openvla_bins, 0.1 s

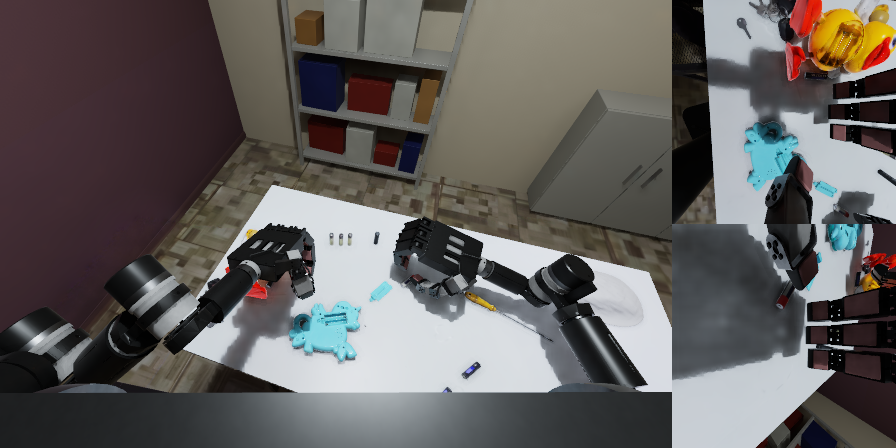R 195 126 795, -86 50 1, -39 -68 62, 36, tips -22 93 159, -33 127 156, -38 150 133, -35 168 107. L -81 143 696, 90 22 37, 36 9 -93, 76, tips -26 -97 158, -9 -176 184, -16 -198 159, -12 -215 128. Base. Camera 738, 0 -64 -77

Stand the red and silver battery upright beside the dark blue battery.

129 132 133 128 128 128 78 128 128 128 128 128 128 128 128 128 128 128 128 128 128 128 128 128 128 159 128 128 128 128 128 128 128 128 128 128 128 128 128 128 128
